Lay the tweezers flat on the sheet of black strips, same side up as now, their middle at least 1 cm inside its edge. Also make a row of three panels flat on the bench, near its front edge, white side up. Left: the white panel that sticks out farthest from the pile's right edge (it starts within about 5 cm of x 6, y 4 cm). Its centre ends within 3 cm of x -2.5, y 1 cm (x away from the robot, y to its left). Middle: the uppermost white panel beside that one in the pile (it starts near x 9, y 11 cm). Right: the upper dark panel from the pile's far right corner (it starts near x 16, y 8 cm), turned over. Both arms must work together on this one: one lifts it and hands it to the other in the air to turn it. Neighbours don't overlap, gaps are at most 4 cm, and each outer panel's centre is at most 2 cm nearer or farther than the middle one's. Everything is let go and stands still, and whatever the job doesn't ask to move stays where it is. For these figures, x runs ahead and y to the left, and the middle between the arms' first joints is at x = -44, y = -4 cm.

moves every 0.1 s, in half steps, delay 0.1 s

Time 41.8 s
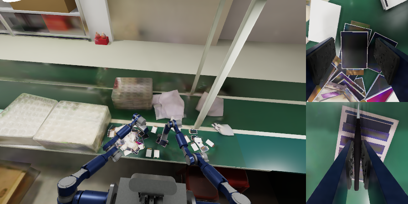C550 R526808391488599503530500596009e565725324 L484802414515598515572499431052e435726341

hold
R500500500500500500514
R500500500500500500514
R501500502500500500506
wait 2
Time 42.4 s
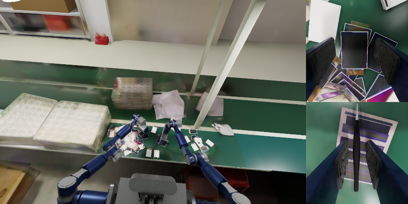C550 R526808391488599503530500596022e565725324 L484802414515598515572499431052e435726341

hold
R509466493500500500534
R515430487500500500534
R509460487498500501511
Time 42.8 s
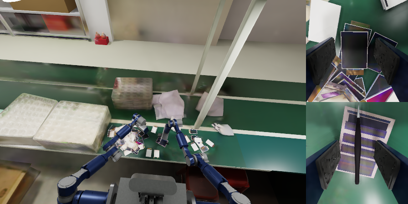C550 R527801390488599503529500596056e565727323 L484802414515598515572499431052e435726341

R501492498
hold
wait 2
L501504502
L501508502
